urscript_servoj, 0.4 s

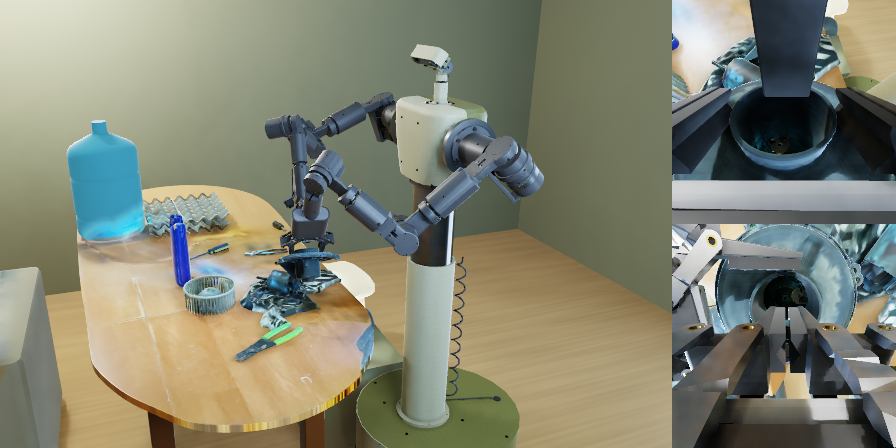R joints -20 100 47 -61 57 91 63, 456 79 221, 8 49 -87, -15 -86 -50, 2. L joints -134 -104 105 -85 -44 114 54, 460 90 186, -11 -63 -77, -98 17 0, 73. Camera 944 1678 871, -32 -88 -34, -94 34 0
servoj([-0.3545, 1.7445, 0.8130, -1.0618, 1.0026, 1.5950, 1.1056]) # right
rq_move(248) # right
servoj([-2.3420, -1.8227, 1.8293, -1.4777, -0.7712, 1.9937, 0.9498]) # left
rq_move(16) # left

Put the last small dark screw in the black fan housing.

servoj([-0.3644, 1.7642, 0.8053, -1.0142, 0.9873, 1.5593, 1.0798]) # right
rq_move(255) # right
servoj([-2.3404, -1.8184, 1.8268, -1.4778, -0.7721, 1.9942, 0.9528]) # left
rq_move(150) # left
